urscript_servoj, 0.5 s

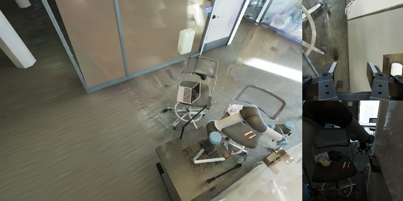R joints -215 -54 86 -128 -99 -34, 637 -325 132, 0 -19 -98, -2 -98 19, 40. Camera -904 -302 1730, 29 56 -78, 88 -47 0
servoj([-3.7478, -0.9467, 1.4985, -2.2336, -1.7271, -0.5897])
rq_move(135)

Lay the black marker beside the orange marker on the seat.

servoj([-3.8569, -0.9749, 1.4225, -2.1454, -1.7123, -0.7038])
